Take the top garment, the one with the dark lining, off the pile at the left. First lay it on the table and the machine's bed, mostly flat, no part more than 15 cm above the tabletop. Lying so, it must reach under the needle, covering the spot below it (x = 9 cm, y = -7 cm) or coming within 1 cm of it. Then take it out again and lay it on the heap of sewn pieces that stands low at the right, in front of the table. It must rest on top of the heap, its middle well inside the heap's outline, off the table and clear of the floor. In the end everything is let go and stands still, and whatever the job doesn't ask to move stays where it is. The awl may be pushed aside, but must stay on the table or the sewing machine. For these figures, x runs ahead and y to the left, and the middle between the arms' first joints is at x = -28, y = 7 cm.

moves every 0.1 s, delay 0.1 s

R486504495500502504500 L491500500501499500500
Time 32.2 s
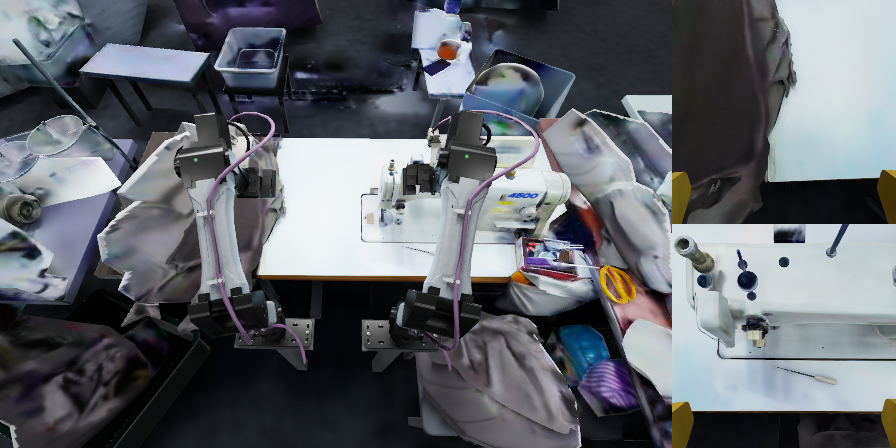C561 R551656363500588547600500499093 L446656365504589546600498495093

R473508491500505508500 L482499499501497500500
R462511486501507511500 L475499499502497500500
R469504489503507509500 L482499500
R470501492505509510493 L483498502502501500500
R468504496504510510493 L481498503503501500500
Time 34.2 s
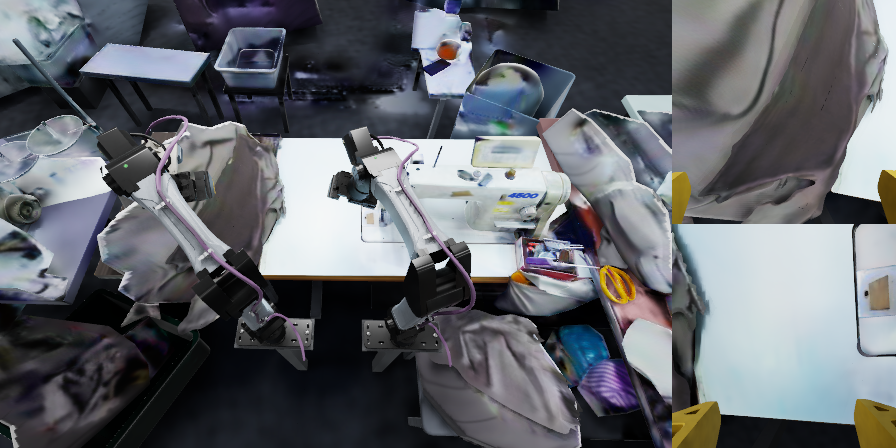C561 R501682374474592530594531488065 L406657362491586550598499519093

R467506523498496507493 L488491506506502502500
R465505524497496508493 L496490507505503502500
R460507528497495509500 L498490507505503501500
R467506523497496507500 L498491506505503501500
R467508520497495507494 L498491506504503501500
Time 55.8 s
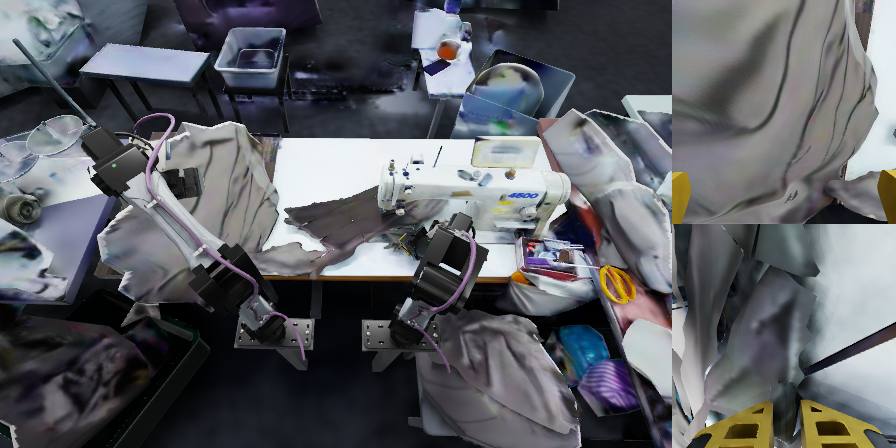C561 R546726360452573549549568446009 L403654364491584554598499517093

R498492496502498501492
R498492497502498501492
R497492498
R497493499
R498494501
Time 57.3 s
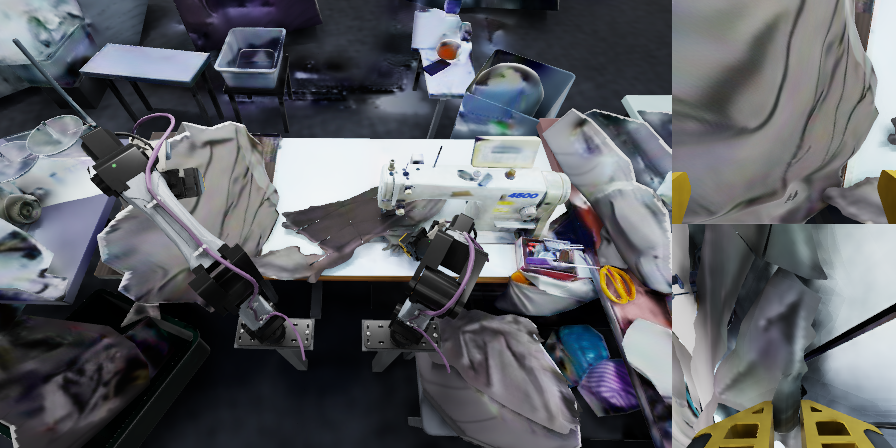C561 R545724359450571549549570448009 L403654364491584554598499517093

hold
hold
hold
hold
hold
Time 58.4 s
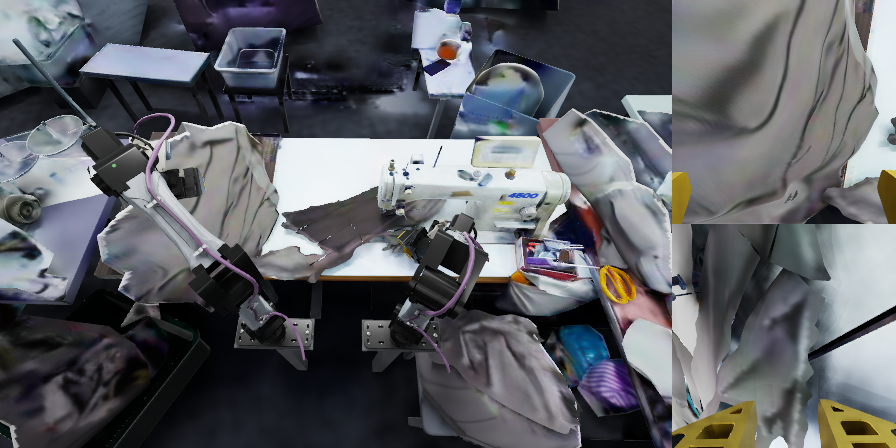C561 R545724359450571549549570448037 L403654364491584554598499517093

R502491498500501500510
R503488495
R501478486496503497500
R496472476491505494500
R484474470487507492500
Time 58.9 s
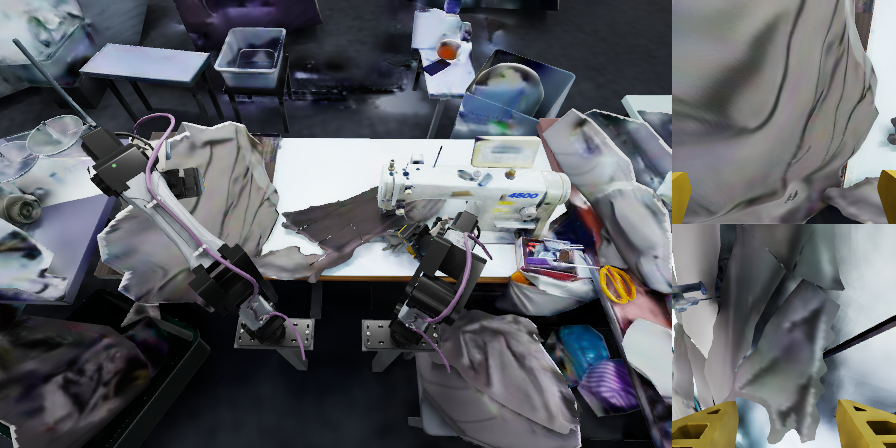C561 R546717359453571552551570450046 L403654364491584554598499517093

R475484466482510491500
R463500467479510493500
R461512468478511494500
R466521470478513494500
R469525471479515493500
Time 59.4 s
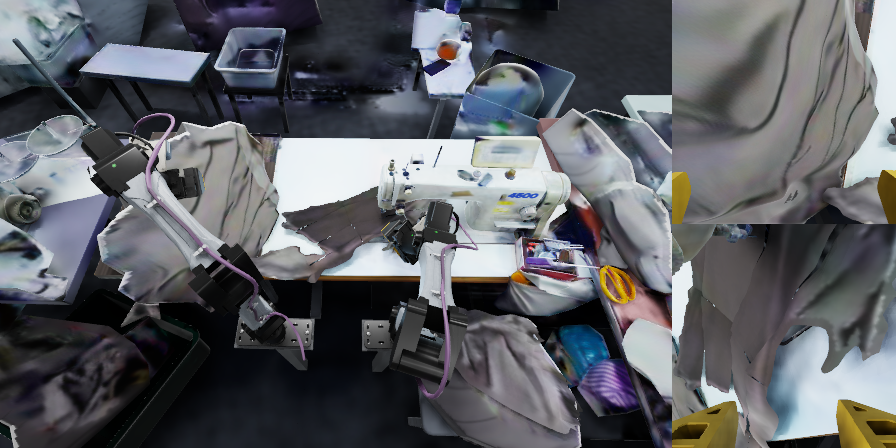C561 R529708353460580545558560445046 L403654364491584554598499517093

R473523475481517491500
R476521478483517490500
R490519484487517490500
R497517488489517490500
R499515491491515490500
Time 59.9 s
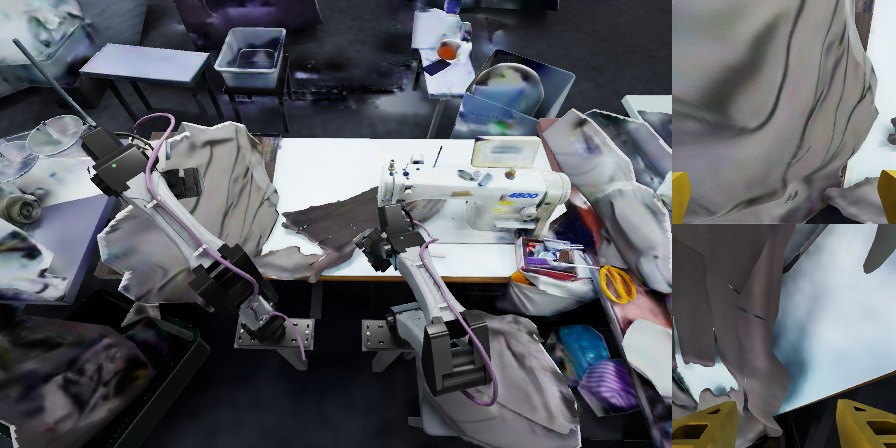C561 R514712347466588534557548433046 L403654364491584554598499517093

R496514492492512490500
R498510495494511491500
R501506498496511492500
R502504500498510492500
R502504500498508492500
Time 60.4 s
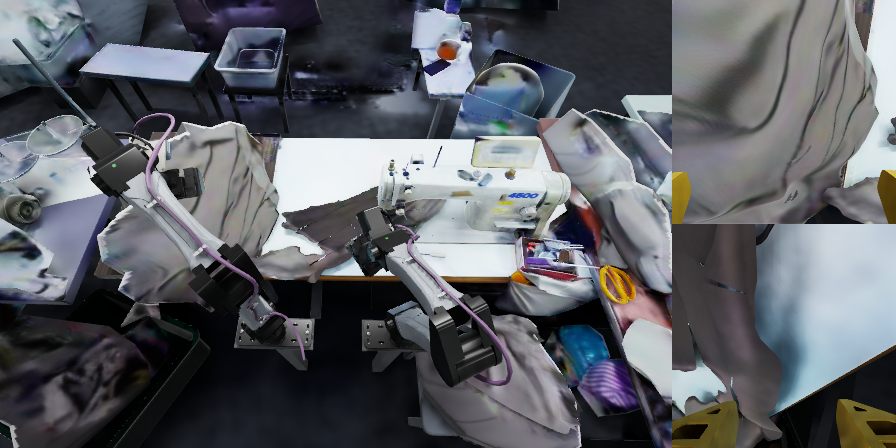C561 R509714344471591529555540427046 L403654364491584554598499517093

R503504499498507492500
R503504499498507492500
R503504499499507493500
R506505499499506493500
R509505500499506493500
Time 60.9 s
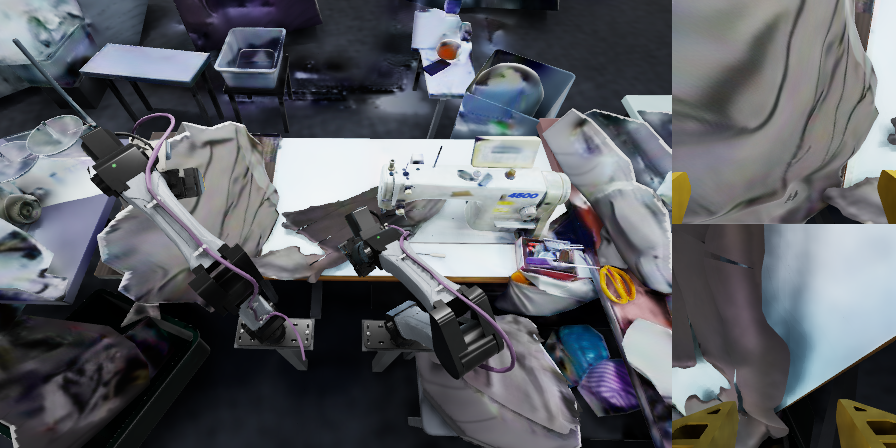C561 R505715343473592527554538425046 L403654364491584554598499517093

R510504501500506493500
R510503501500505493500
R510503501500505493500
R510503501500504493500
R509503500500504494500
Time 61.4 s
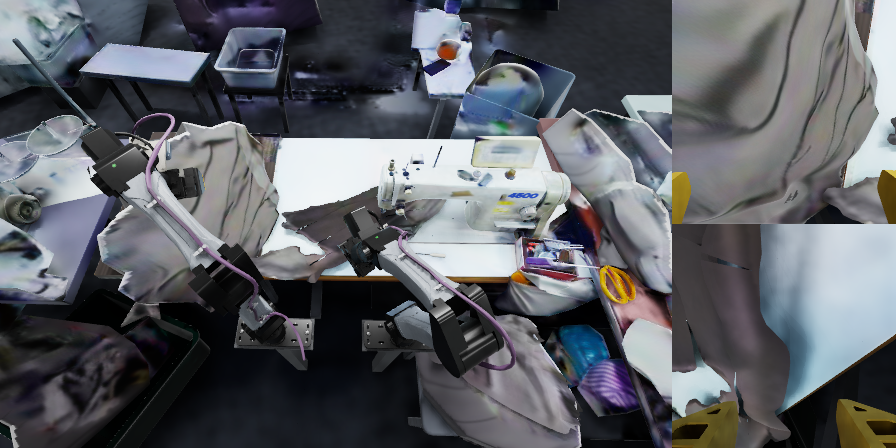C561 R506715344476593528553537424046 L403654364491584554598499517093

R507503500500502496500
R505502499500502497500
R503501499
R502501499
hold
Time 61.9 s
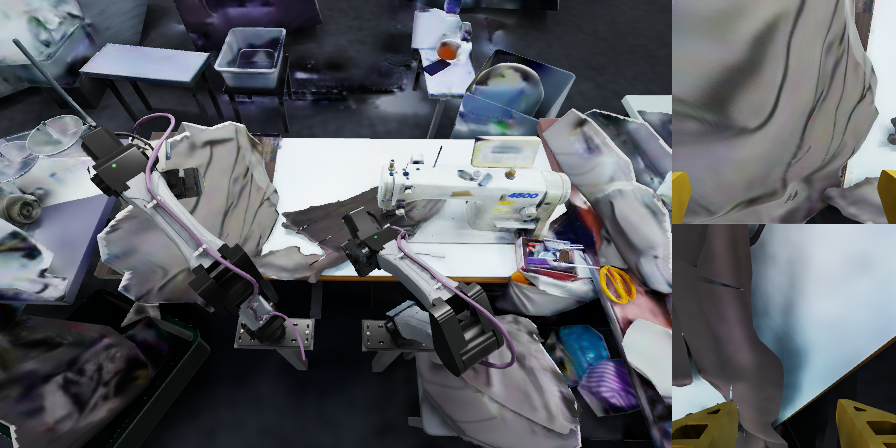C561 R508715344481594529552535422046 L403654364491584554598499517093

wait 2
R497502501
R495502502
R492503503
R492502504
R492502506
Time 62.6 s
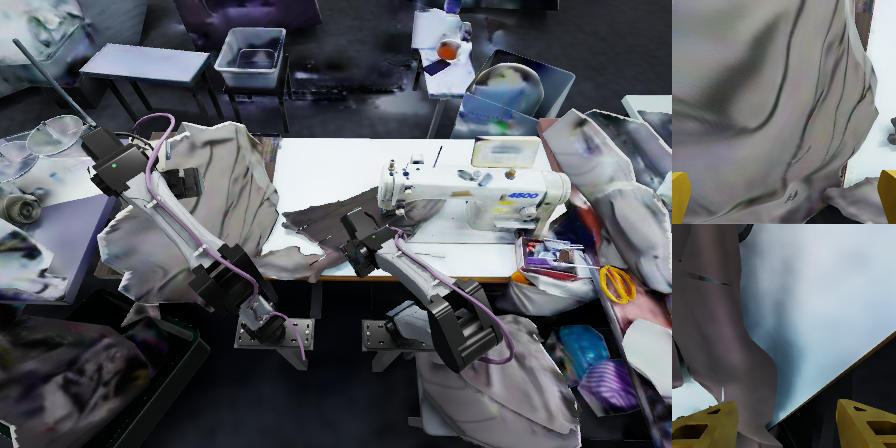C561 R507717343482595526554532422046 L403654364491584554598499517093

R492502509
R491502511503500502500
R490502512504500503500
R491503513504500503500
R491503512505500503500
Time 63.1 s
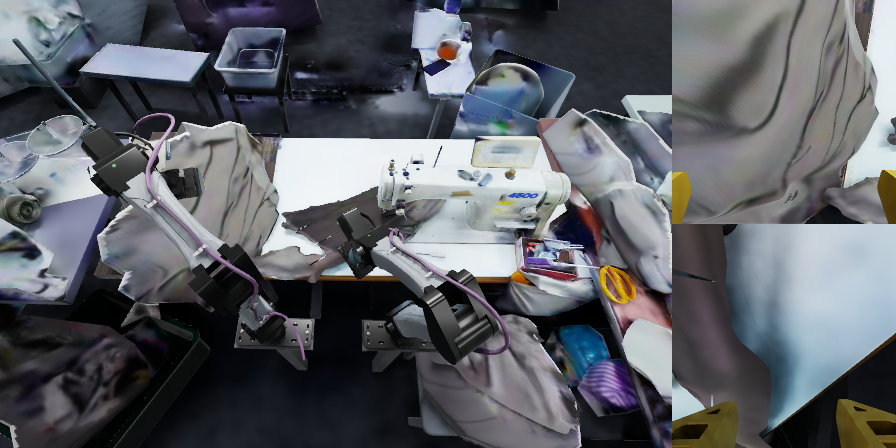C561 R506719343483595524554530421046 L403654364491584554598499517093

R492505511504500503500
R493506510504500503500
R494508509503500502500
R495510507503500502500
R495511506503500502500
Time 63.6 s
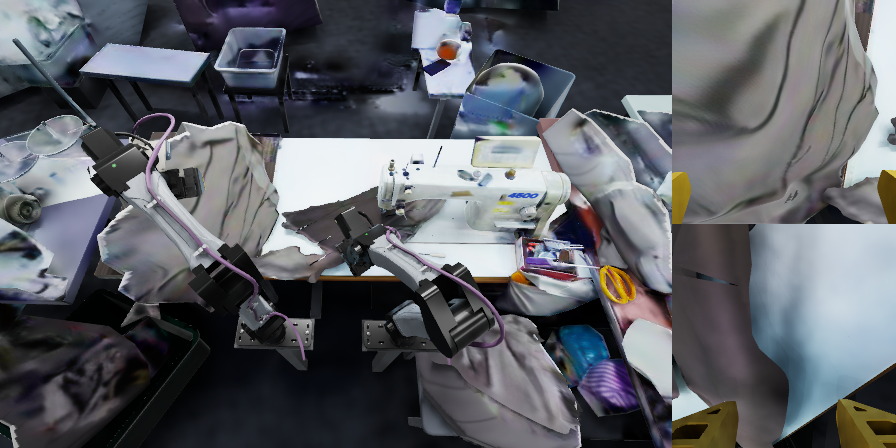C561 R504721346482595526553532422046 L403654364491584554598499517093

R496512505
R497513504
R497514504
R497513504
R497514504
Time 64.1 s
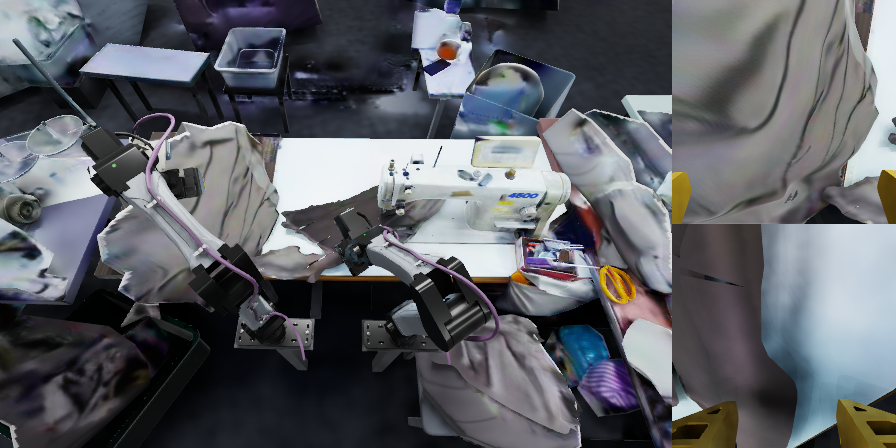C561 R504723347481594527553533422046 L403654364491584554598499517093

R497514504
R497514503
R497515503
R497515503
R497515503
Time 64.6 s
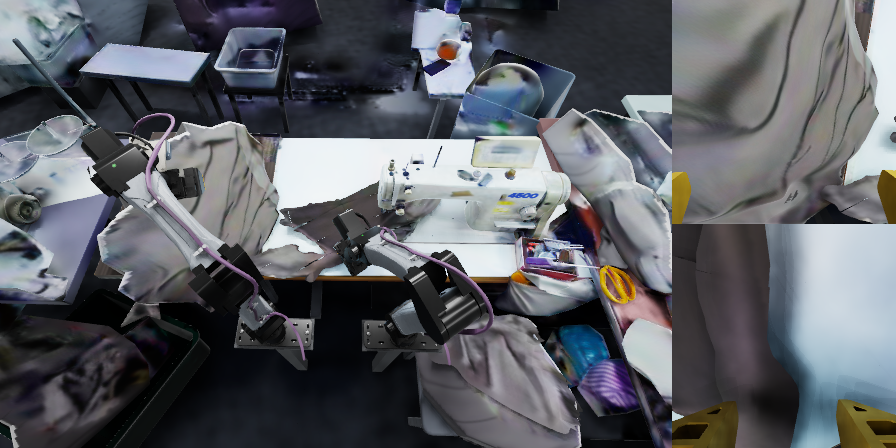C561 R503726348482594527553533422046 L403654364491584554598499517093

R497512502
R497508501
R498506501
R499506500
R499507499
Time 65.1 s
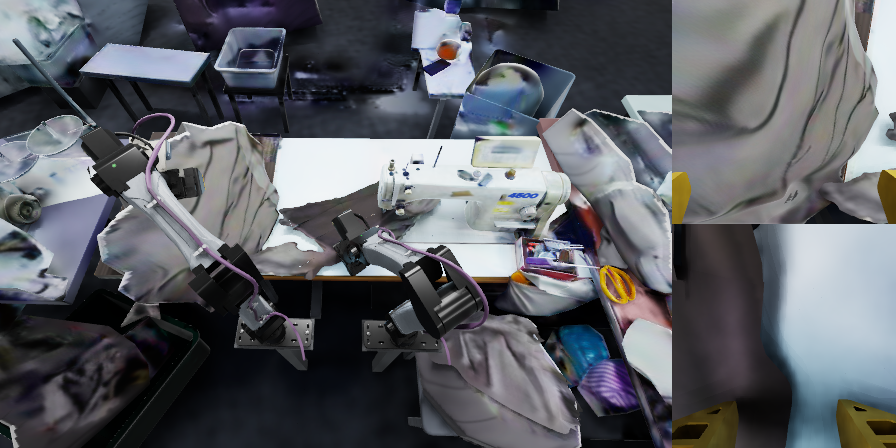C561 R502727349481594528553534422046 L403654364491584554598499517093

R499507499
R500500500500500500500
hold
R500499500
R500498499
R501497499
R501497499
R501497499
R499497501500500500460
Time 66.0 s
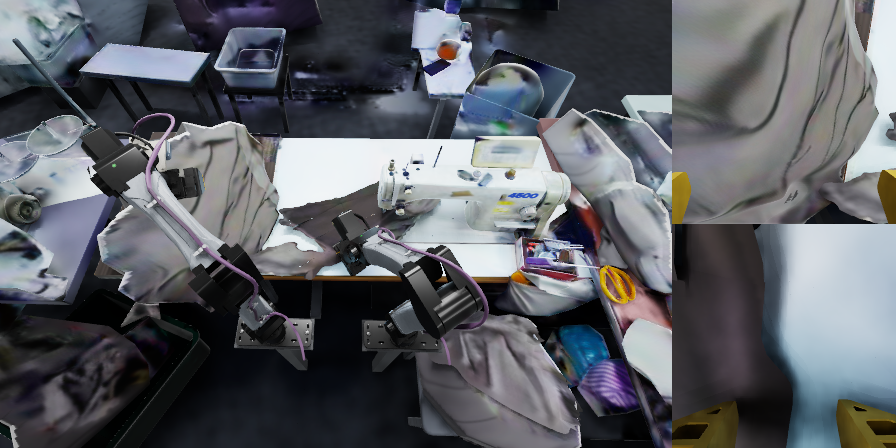C561 R502728349481594528553534422046 L403654364491584554598499517093

R498497503500500500460
R498497503501500500476
R498497503501500500491
R498497503500500500492
R498498502500500500492
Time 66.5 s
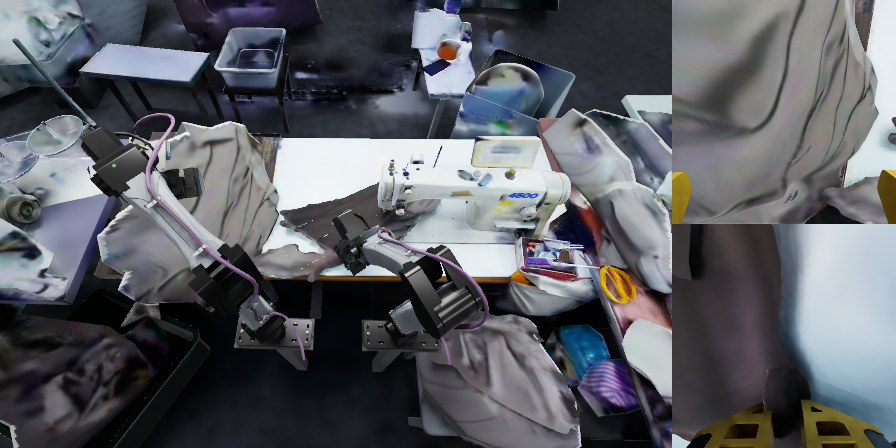C561 R502727349481594528553534422009 L403654364491584554598499517093

R498498502
R498497502
R498498502
R499498502
R499500501
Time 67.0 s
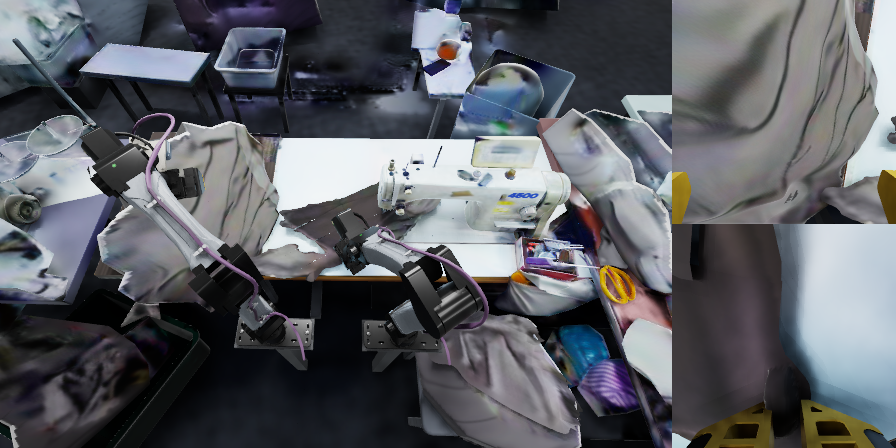C561 R502727350481594528553534422009 L403654364491584554598499517093

hold
hold
hold
hold
R488494494
R477489488
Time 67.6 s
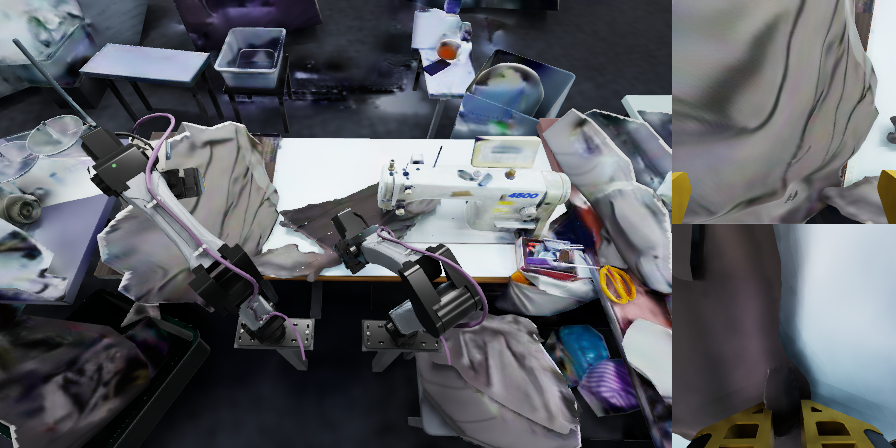C561 R502727349482594528553533422009 L403654364491584554598499517093

R468484483500501501492
R469483481500503501492
R472484482500505501492
R475485482499507500492
R479481485499507500492
